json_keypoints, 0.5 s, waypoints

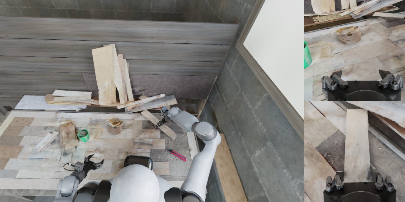R 665 -82 38, 27 33 -90, 77 -64 0, 67. L 298 341 93, 79 -20 -59, -26 -96 -2, 90. Camera -107 -40 1199, 67 3 -74, 8 -100 3
{"right": {"points": [631.9, -121.9, 146.1, 631.5, -54.7, 37.6, 698.2, -110.1, 37.7]}, "left": {"points": [203.8, 365.1, 163.5, 283.6, 288.4, 91.8, 312.4, 394.3, 94.5]}}

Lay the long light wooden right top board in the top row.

{"right": {"points": [696.0, -202.2, 142.0, 693.7, -147.3, 29.2, 763.4, -163.4, 43.6]}}
